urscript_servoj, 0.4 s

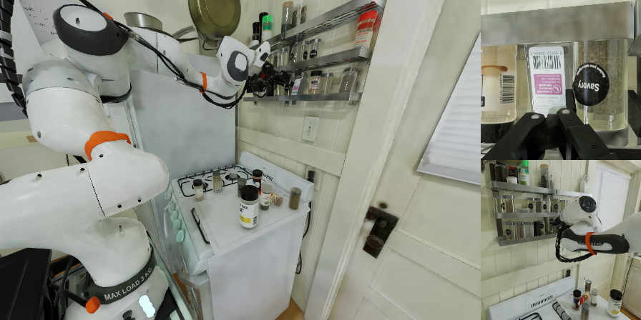R joints -90 -40 81 -108 14 166 27, 738 38 577, 85 -40 -34, 43 90 0, 44. Camera 17 -368 500, 66 66 -36, 71 -70 1
servoj([-1.5742, -0.7068, 1.4089, -1.8863, 0.2484, 2.8960, 0.4715])
rq_move(126)

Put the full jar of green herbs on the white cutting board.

servoj([-1.5724, -0.6907, 1.3902, -1.8440, 0.2326, 2.8516, 0.4668])
rq_move(243)
